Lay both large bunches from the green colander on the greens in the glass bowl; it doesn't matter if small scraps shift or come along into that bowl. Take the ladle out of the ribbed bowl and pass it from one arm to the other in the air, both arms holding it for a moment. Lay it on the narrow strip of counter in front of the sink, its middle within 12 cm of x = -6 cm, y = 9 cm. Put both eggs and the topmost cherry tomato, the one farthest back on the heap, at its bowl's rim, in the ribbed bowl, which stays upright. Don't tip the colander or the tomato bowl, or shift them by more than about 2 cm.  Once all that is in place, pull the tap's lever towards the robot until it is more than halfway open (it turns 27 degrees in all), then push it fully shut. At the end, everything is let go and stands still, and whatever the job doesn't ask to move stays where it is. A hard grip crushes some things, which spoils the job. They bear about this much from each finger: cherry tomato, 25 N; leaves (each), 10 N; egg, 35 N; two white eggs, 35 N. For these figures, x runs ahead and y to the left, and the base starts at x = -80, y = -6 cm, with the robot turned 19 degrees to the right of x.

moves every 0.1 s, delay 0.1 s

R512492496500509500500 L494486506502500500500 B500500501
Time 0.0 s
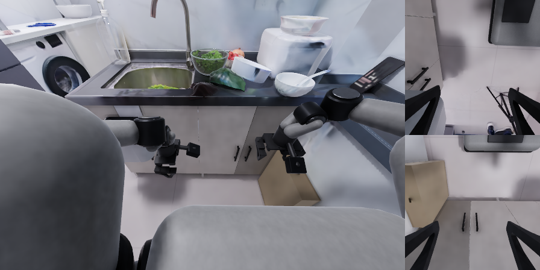C546 R561605319500600501400500503089e619533258 L470617320500600499499499400090e414528268

R523484494500518500500 L487472511504500500500
R532478493500523499500 L479457518507500500500
R534476494501525499500 L477451519508501500500
R534477492501526499500 L474449519508500501500e505461469
R533480490500525500500 L475449518508500501500e508465470
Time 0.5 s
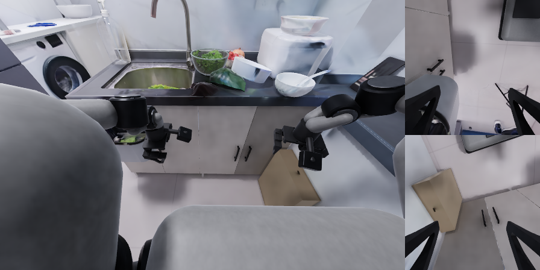C546 R574596316501600501407500536089e617514247 L463600327501600508498508400090e413518260

R531480491500525500500 L478455518507499501500
R531479492501526499500e485478469 L481463514506499500500
R531479493501525500500e487484469 L490482505
R531475497502524499500 L495495500
R532475496502525498500
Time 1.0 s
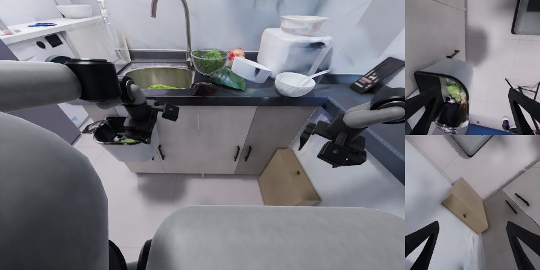C546 R588587309499600500431499573089e608499232 L456584334501598518497518402090e415508250

R533479491500526499500
R533481490499526500500 Le505494499
R534480491499526499500 Le506493499
R533479490499525499500e491498480 L501496502
R533479490500525499500e492500481 L502497502
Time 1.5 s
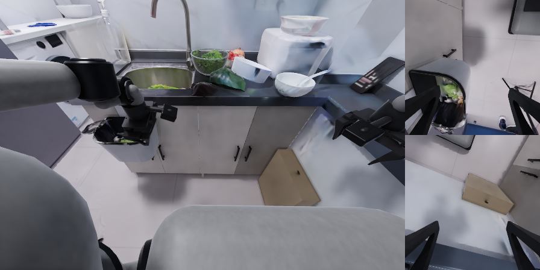C546 R604575305500600500470500595089e601492221 L455584334500599516499516401090e416507250

R531478493501524500500 L500503498
R529480492500522500500 L499503498
R519489495500513499500
R505496499500503500500
hold
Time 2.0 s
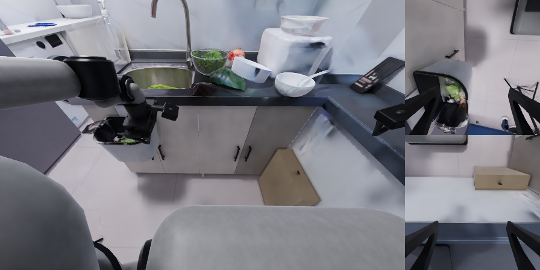C546 R617568301501600500503500600089e597491215 L456584334501599517498517401090e416507250

hold
hold
R500492501e500493501 L499493500e500493500
R500485501e500486501 L500486500e500486501
R502484498e502481500 L500480502e499481502
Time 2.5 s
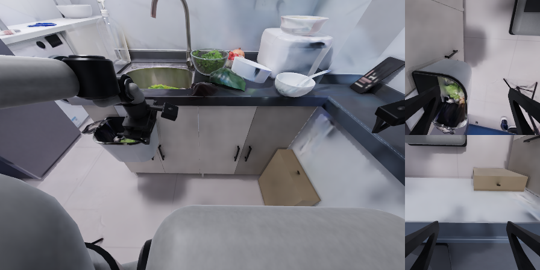C546 R616565302500600501502499600089e597490215 L455583333501599517498517401090e416506249

R500483498e503478500 L500478501e498477503
R501478500e502477500 L500478499e499477501
R501480500e503477500 L500478500e498477502
R500480499e503476500 L499478500e498476503
R500479499e502476500 L500478499e498477502
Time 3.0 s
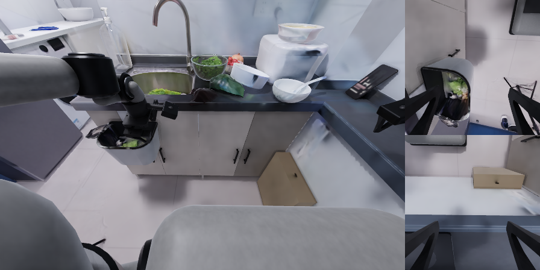C546 R617562304500600501501499600089e599487218 L456579334501599517499517401090e418503249

R501481499e503477500 L499477501e498477503
R501480499e504476500 L499479500e497476504
R500480499e503476500 L499478499e498476502
R501479500e501477500 L497477501e499477501
R501481499e502478501 L498477501e499477501
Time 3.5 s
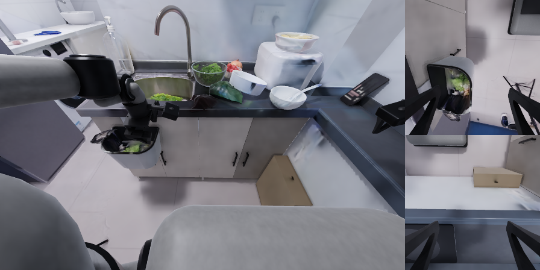C546 R618567307500600501500499600089e601491220 L458584335501599517499517401090e419507251

R500480500e503476501 L499478499e498476502
R500479500e502477500 L499477500e499477502
R501481500e503478501 L499478501e498477502
R501479500e503476500 L499479500e498476503
R500480500e502477500 L499479499e499477502
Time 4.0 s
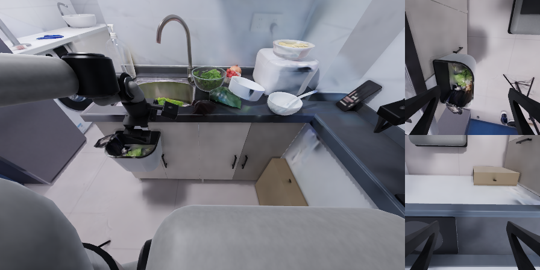C545 R615565303500600501501499600089e596490216 L454582333501599517499517401090e416506248

R500489499e503485500 L499486501e498485503
R500494499e503490500 L499493500e497491503
Re503495500 L500498499e498496503
Re503497500 Le498497503
R501502499e503498500 Le498497503
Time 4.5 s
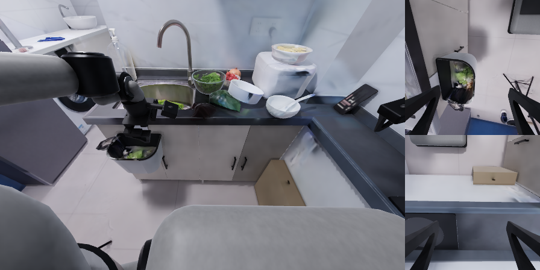C546 R620563307500600501500499600089e602488221 L459581336501599517500517401090e421504251

hold
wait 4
B505500500
B510501500
B515501500
B518502500
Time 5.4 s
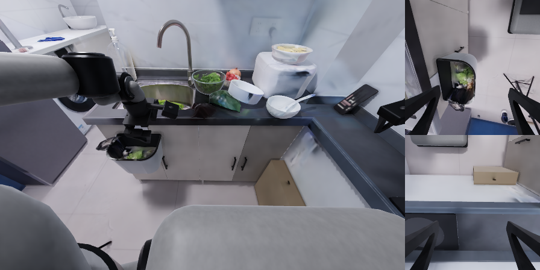C546 R620564307500600500500500600089e602489221 L459581337501599517499517401090e421504252

B519502500
B519502500
B519503500
B519503500
B519503500
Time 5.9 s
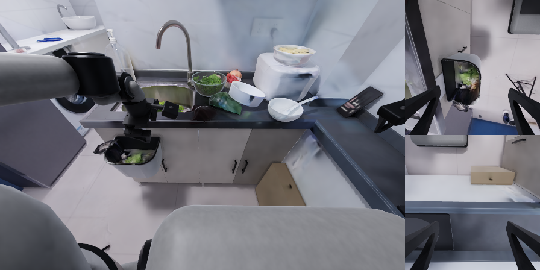C545 R615562303500600500500500600089e596487217 L454579332501599517499517401090e416503247

B519503500
B519503500
B519503500
B519503500
B519503500
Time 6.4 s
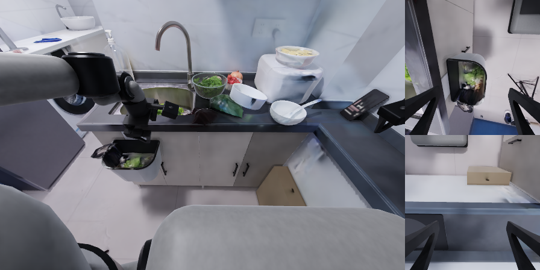C546 R620565303500600500500500600089e602490217 L459582332501599517500517401090e421505247

B519503500
B519503500
B519503500
B519503500
B519503500
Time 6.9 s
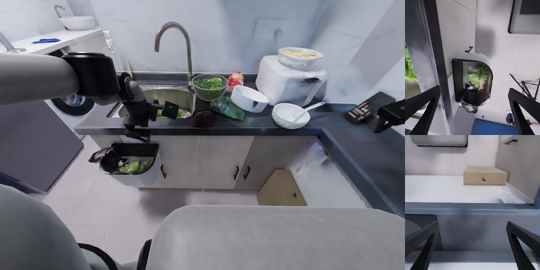C546 R617564305500600500501500600089e598489219 L456581335501599517499517401090e418505250

B519503500
B519503500
B519503500
B519503500
B519503500
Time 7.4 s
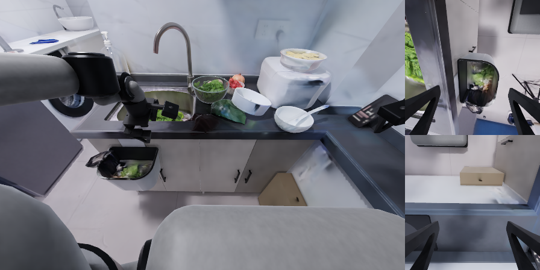C546 R619565306500600500501500600089e601490220 L458582336501599517499517401090e420506251

B519503500
B519503500
B519503500
B519503500
B519503499
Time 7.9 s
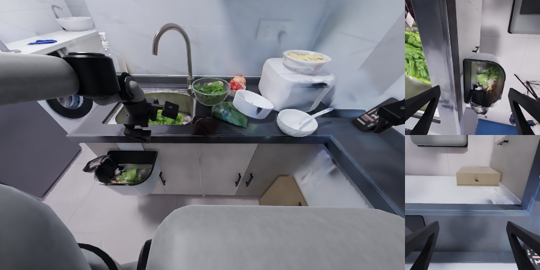C546 R616564303500600500501500600089e597489217 L455581334501599517499517401090e416505249

B519503499
B519503500
B519503500
B519503500
B519503500
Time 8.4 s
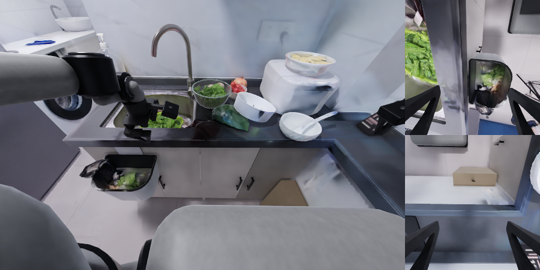C546 R617564305500600500500500600089e599489219 L456581335501599517499517401090e418505250

B519503500
B519503500
B519503500
B519503500
B519503500
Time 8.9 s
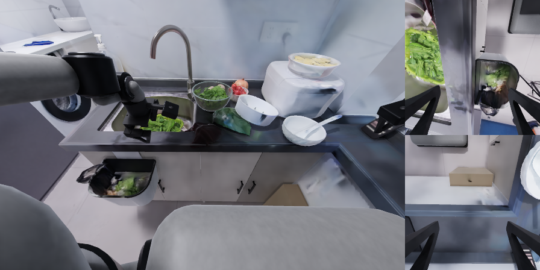C545 R618565305500600500501500600089e599490219 L457582335501599517499517401090e419506250

B519503500
B519503500
B519503500
B519503500
B519503500
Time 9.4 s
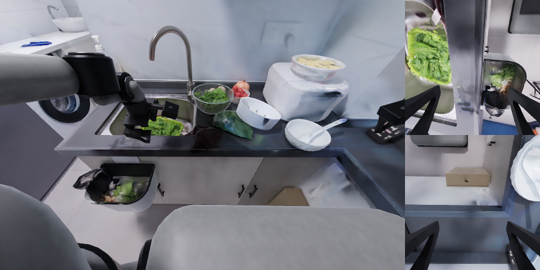C546 R617562303500600500502500600089e597487217 L457579336501599517497517401090e417503252

B519503500
B519503500
B519503500
B519503499
B519503500
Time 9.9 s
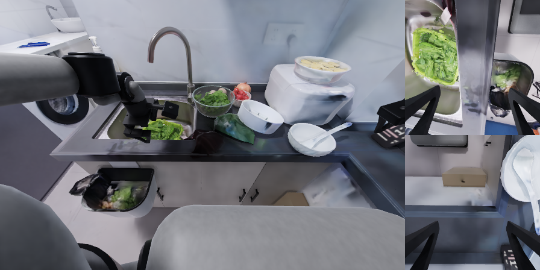C546 R616565304500600500501500600089e598490218 L455582334501599517499517401090e417505249

B519503500
B519503500
B519503500
B519503500
B519503500
